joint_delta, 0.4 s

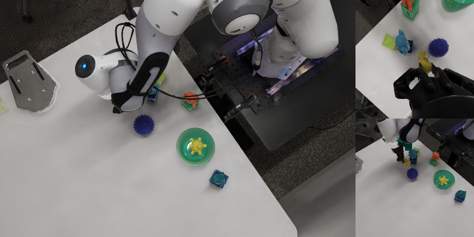R joints -24 39 5 -110 2 138 20, 545 -182 122, -13 13 -98, 67 74 1, 33. Camera 548 164 1212, -11 -16 -98, -83 56 0

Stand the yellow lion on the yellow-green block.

R486298472384541405552467
